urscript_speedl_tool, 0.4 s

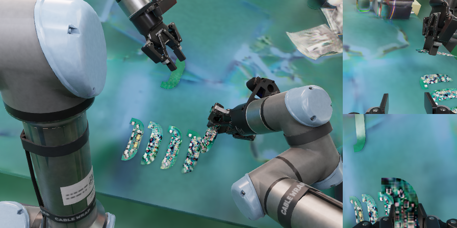R 153 760 344, -39 88 25, 81 46 -36, 33. L 48 717 517, 60 58 -55, -51 -25 -82, 51. Camera 861, 4 89 45, 100 -4 0

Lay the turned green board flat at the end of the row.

speedl(in_tool([-0.019, 0.033, 0.082, -0.74, -0.15, -0.22]), a=5) # right
rq_move(205) # right
speedl(in_tool([-0.047, -0.055, 0.007, -0.14, -0.90, 1.41]), a=5) # left
rq_move(106) # left
